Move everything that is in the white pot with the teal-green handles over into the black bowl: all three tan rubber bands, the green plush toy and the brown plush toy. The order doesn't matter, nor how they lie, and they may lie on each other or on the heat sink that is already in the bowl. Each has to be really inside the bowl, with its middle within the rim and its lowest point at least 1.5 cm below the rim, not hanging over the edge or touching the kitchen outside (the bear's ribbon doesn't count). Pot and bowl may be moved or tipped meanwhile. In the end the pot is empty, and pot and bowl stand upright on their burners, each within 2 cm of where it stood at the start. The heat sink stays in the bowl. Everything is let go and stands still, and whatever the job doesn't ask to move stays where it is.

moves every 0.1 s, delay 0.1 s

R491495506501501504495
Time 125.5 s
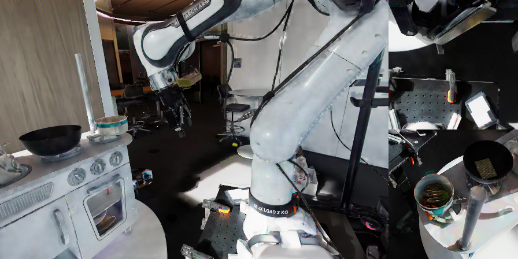C517 R493555411534594501472512405088e574461359

R482490511502501507495
R471484519504502512488
R464480524504503515492
R463479525504504515494
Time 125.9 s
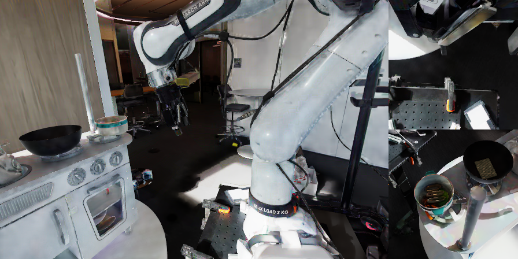C517 R488553413528596504471512405077e574461359

R461479526504504516491
R459480526504504516490
R457481527504504516494
R468486520502504512500
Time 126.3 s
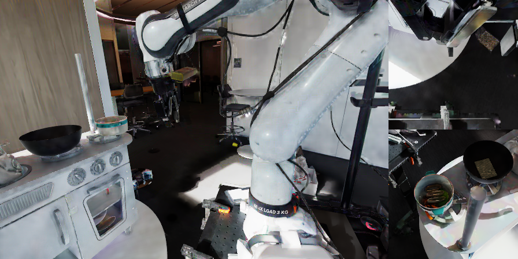C517 R477547421512599509468513406065e573461359

R467487520502504512491
R463487522502504514491
R458485525503504516491
R467488520501504512500
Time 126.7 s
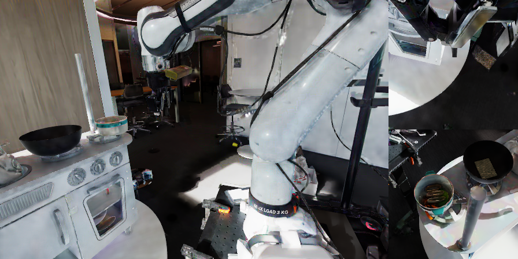C517 R467543427499599513464512408055e572460360

R466489521501504512491
R463488523502504513491
R457487527503504515493
R467490521502503512500
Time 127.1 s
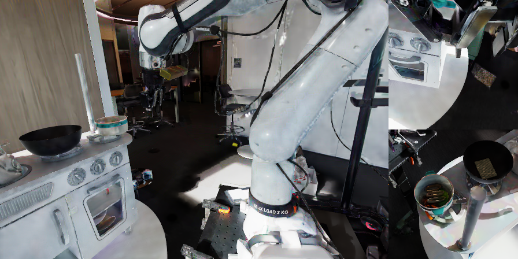C517 R458540433487598517460510409046e569459362

R466491522502503512491
R463491525502503513491
R458490528503504515494
R467492523502503512500
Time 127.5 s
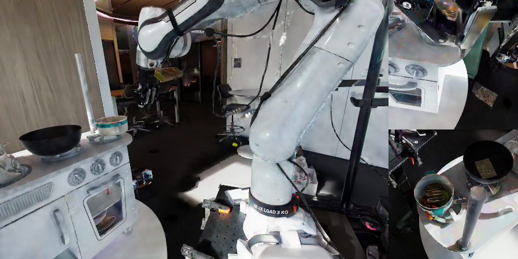C517 R448538439475594521457509410037e566459364

R465494523502503512493
R461494525502503514493
R457494528503503515500
R466496523502503511500
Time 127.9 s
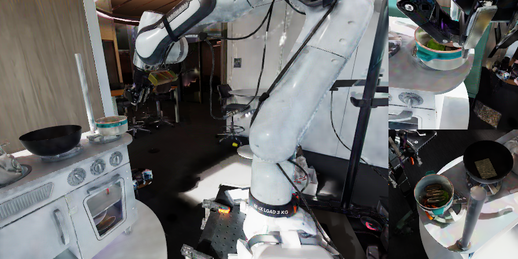C517 R438536445463589525454506411030e561458367

R467498521502502510500
R468498519502502510500
R469498518502502510500
R472499516501502509500
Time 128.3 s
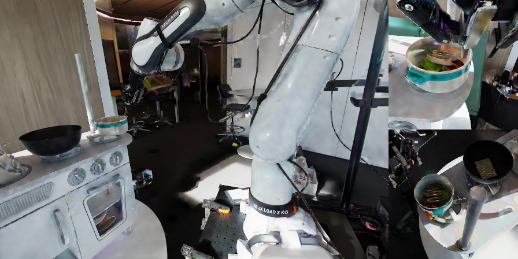C517 R430537451455584529451504413030e555457370

R476499514501501508500
R479499512501501507500
R482499510501500506500
R484499509501500505500
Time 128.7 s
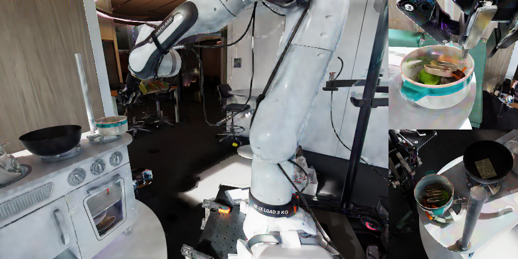C517 R425537454449580531449502414030e551457372

R485498509501500505500
R485498509501499504500
R486499509501499504500
R488498507501499503500
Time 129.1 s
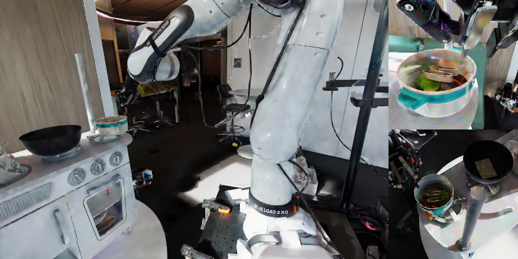C517 R422538455447578532449500414030e549457374

R491498506
R492497505
R493496504
R494496504
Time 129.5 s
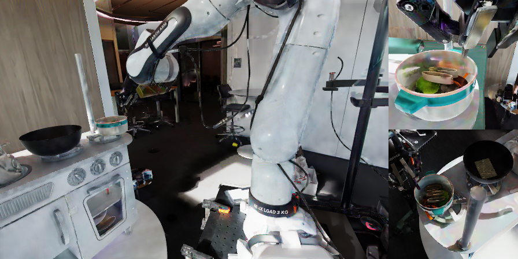C517 R421539456446578532448500414030e547457375

R494496504
R495497503
R496498502
R498500501
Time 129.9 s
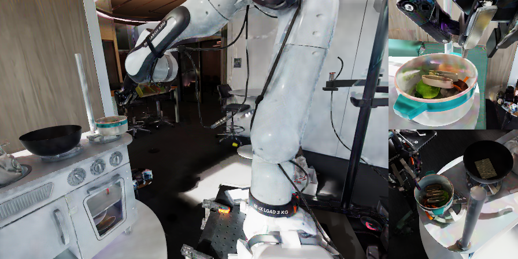C517 R420538457445577532449500414030e547457375

hold
hold
hold
hold
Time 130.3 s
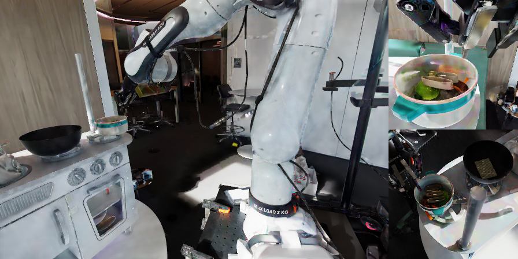C517 R419538457445577532449500414030e546457375

hold
R499506502
R498513504
R496521505
R495525505
R495525505
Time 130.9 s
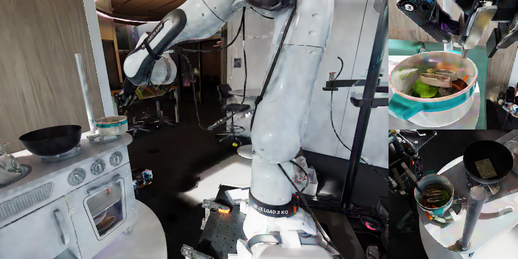C517 R418541458444577532449499414030e544458376

R496521503
R497516502
R498512501
R499510501
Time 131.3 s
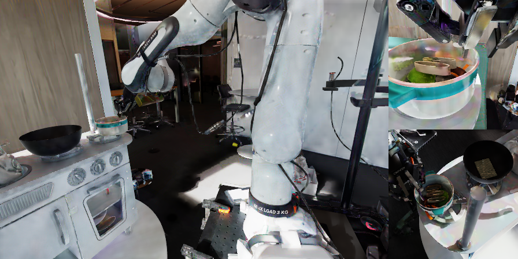C517 R417547459445577532449500414030e539458378

R499510501
R499509501
R499509501
R499508500
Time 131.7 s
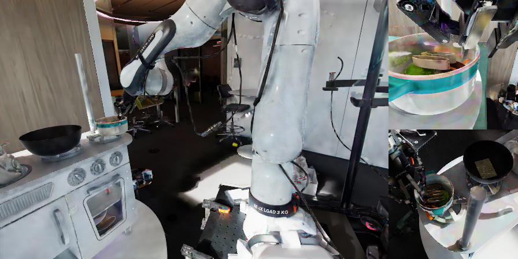C517 R416550460445577532449500414030e537459379

R499506500500500500470
R499503500500500500470
R500502500500500500474
R500501500500500500485
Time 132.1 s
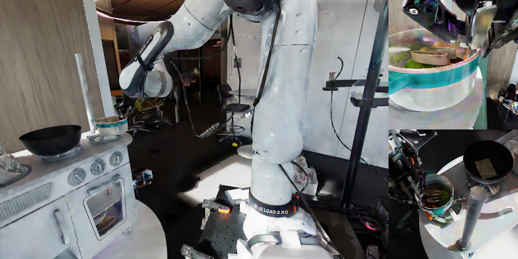C517 R416551460445577532449500414011e536459379

R500500500500500500493
R500500500500500500493
R500500500500500500493
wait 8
R500492500
R500485500
R500467500501500499494
R501452500502499498494
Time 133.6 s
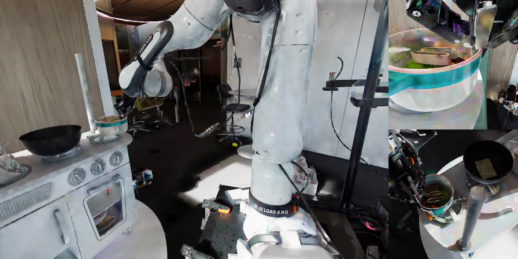C517 R415550460444576533450500414007e536459379

R504439500504499495494
R507432500506499494494
R507436499508499492494
R507443498509499491494
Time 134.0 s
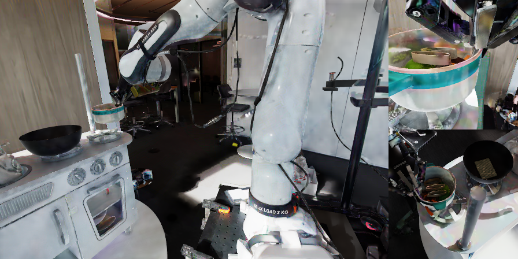C517 R413534461445576535453506412007e541458378

R506459498508500491494
R505471499506501492494
R507484501504502494494
R508492502503503496494
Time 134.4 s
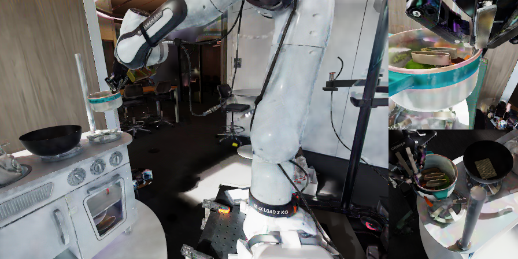C517 R412522460448576539456515411007e544457375

R509496503502503497494
R509497503501503497494
R509497502501503497494
R509497502501503497494
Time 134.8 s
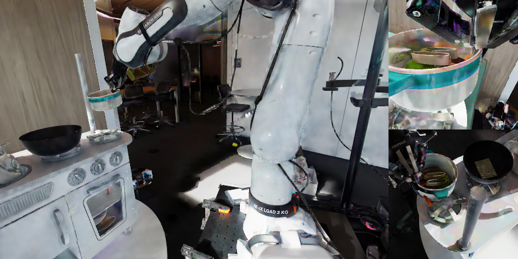C517 R412521460449576540457517412007e544457375

R508496501501503498494
R506496500
R504497499
R502498499
